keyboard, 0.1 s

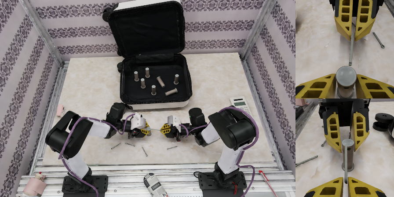R 33 918 398, -96 28 8, 8 1 100, 3. L -42 924 407, 90 44 1, 1 1 -100, 20. Camera 977, -4 84 54, 100 4 0

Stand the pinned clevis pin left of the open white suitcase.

R> x3 L> s1 x20
